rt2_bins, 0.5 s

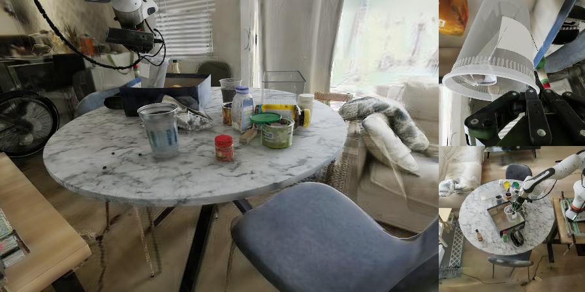R 630 149 222, 43 53 -73, -64 75 18, 6. Camera 95 -647 268, 70 56 -45, 61 -79 -5

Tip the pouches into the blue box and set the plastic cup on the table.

0 154 121 131 167 190 111 255
